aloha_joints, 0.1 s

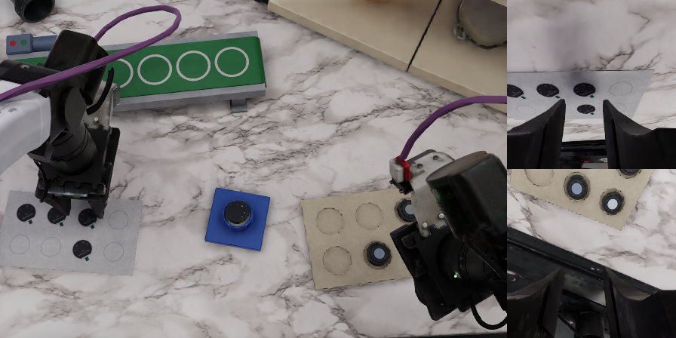R joints 32 63 49 -56 1 1, 171 -197 117, 28 17 -94, 51 -86 0, 43. L joints -13 105 67 -52 0 -9, 276 237 31, 0 0 -100, -7 -100 0, 36. Camera 23 18 853, 35 0 -94, 3 -100 1
[-0.225, 1.838, 1.172, -0.900, 0.007, -0.162, 0.43, 0.552, 1.104, 0.857, -0.982, 0.013, 0.014, 0.50]

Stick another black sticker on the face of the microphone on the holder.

[-0.224, 1.859, 1.160, -0.871, 0.008, -0.158, 0.42, 0.552, 1.104, 0.857, -0.982, 0.013, 0.014, 0.51]
